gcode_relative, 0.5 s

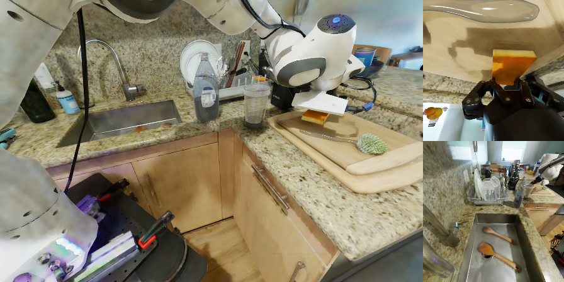R 770 -379 225, 58 -1 -82, 4 100 2, 56. Camera 53 -431 516, 65 53 -55, 59 -80 -7

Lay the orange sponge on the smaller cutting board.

G91 G1 X4.8 Y0.0 Z-12.5 A0.0 B-0.7 C0.0 S15.3
